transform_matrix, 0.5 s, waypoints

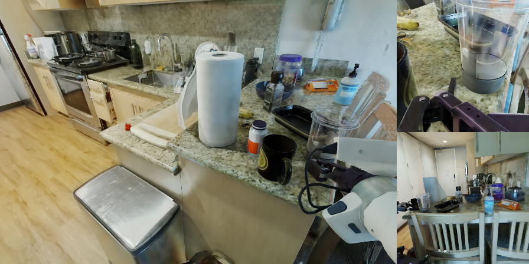R 360 96 58, 61 -73 -30, -77 -64 0, 87. Camera 263 586 383, 69 -50 -53, -60 -80 -2
matrix: 0.191 -0.766 0.614 0.360 -0.227 -0.643 -0.732 0.096 0.955 0.000 -0.297 0.058; gripper: 0.087

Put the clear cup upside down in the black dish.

matrix: 0.187 -0.771 0.609 0.419 -0.223 -0.637 -0.738 0.022 0.957 0.002 -0.291 0.034
